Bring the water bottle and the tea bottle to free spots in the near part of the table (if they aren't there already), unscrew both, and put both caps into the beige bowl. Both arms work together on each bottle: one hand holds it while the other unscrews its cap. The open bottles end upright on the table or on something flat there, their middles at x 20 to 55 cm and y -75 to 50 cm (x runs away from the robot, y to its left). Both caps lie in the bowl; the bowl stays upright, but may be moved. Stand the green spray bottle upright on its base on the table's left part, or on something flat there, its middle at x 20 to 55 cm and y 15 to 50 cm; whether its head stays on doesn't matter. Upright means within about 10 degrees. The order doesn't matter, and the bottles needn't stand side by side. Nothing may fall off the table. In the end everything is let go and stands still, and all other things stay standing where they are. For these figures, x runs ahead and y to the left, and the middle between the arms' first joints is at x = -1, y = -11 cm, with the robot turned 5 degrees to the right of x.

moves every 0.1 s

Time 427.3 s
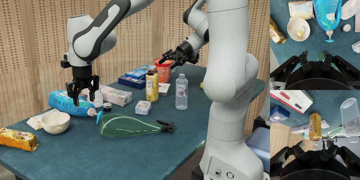C523 R536621619423545455551500414085e633505583 L454630532500600501571499571061e544505486

L585479493500458505507
L583483493500458506512
L582485494500459506506
L582498496501459506511
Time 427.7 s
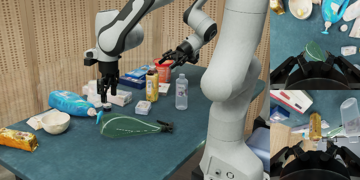C523 R536621619423545455551500414085e633505583 L479626530498600500535500594073e561498476

L581509496501459506506
L574522496500462506510
L568530496500465506505
L550526497500473506506
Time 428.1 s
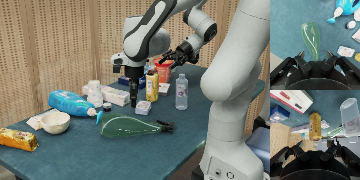C523 R536621619423545455551500414085e633505583 L499631530497600499501501600083e572497469

L534520497500480505500
L516509498500488505500
L504501500500493504500
L498497502500496504500
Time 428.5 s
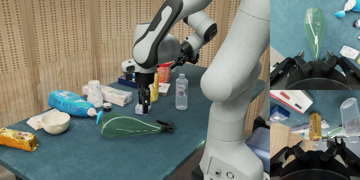C523 R536621619423545455551500414085e633505583 L509637528496600498486501599085e574497469

L496496502501497504500
L496496502500498504500
L496496502500498504500
L497497501500498504500
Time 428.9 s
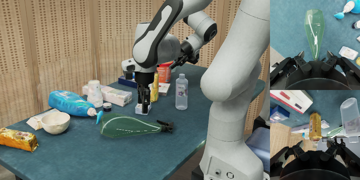C523 R536621619423545455551500414085e633505583 L508636529495600499485501599085e575497469

L498498501500499503500
hold
L500500498
L500501498
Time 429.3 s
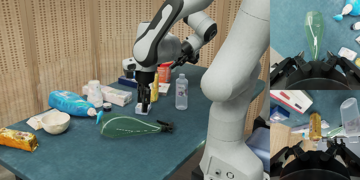C523 R536621619423545455551500414085e633505583 L508635529492600499484500599085e576497469

hold
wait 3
L500502501
L500505500
L499513500
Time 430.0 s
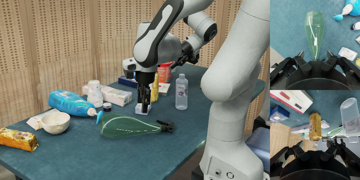C523 R536621619423545455551500414085e633505583 L508636529492600499484500599085e576497469

L498521500
L497531500
L496540501
L496544502499499497500
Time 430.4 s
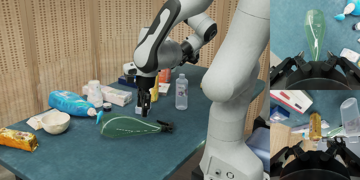C523 R536621619423545455551500414085e633505583 L507640528490599500484499599085e573497471

L497546503499499497500
L497544503499499497500
L497542504499499497500
L496537505499499497500
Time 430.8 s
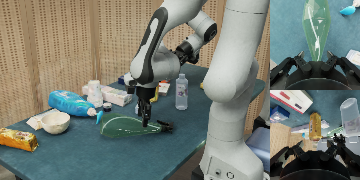C523 R536621619423545455551500414085e633505583 L508650527490600499484499599085e562499479

L494534506499499497500
L492527506
L491522505
L490517503
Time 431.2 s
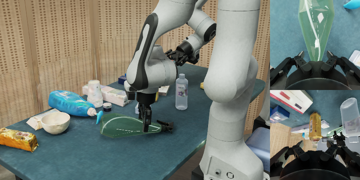C523 R536621619423545455551500414085e633505583 L509656528491600499484499599085e555501484

L491513503
L492511503
L492510503
L492509503
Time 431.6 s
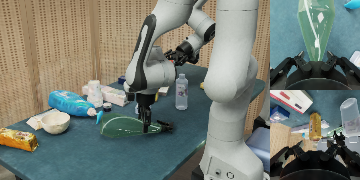C523 R536621619423545455551500414085e633505583 L508657528492600499484499599085e553501485

L492509503
L494509503
L497508503
L500506502
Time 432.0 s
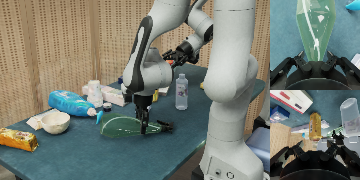C523 R536621619423545455551500414085e633505583 L506659528493600499483500599085e550502486

L501503502
hold
L501497500
L500496499
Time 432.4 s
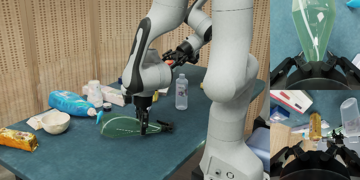C523 R536621619423545455551500414085e633505583 L506660529493600498484500599085e549503488

L500496499
L500496498
L501496498
L501496498
L501496498
L501497498
L501497498
L502498497
L503499497
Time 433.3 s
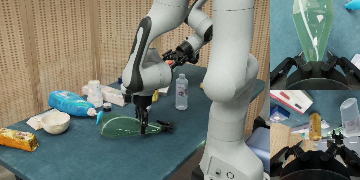C523 R536621619423545455551500414085e633505583 L506659529492600499484500599085e550503487

L503500497
L502500498
hold
hold
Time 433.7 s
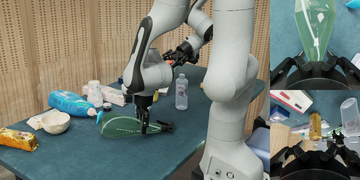C523 R536621619423545455551500414085e633505583 L507659529493600499484500599085e550502487

hold
hold
L499501500500500500460
L499501500500500500460
L499501500500500500460
